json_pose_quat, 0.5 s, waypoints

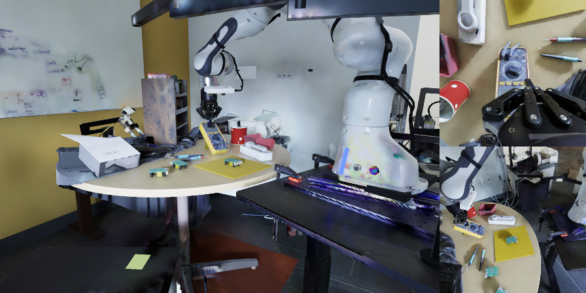R 701 9 130, -2 0 -100, 11 99 0, 1. Camera -335 761 304, 77 -60 -21, -62 -79 -1
{"arm": {"position": [0.701, 0.009, 0.130], "rotation": [0.008, -0.056, -0.998, 0.002], "gripper": 0.001}}

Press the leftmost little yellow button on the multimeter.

{"arm": {"position": [0.704, 0.009, 0.105], "rotation": [0.001, -0.063, -0.998, -0.001], "gripper": 0.000}}
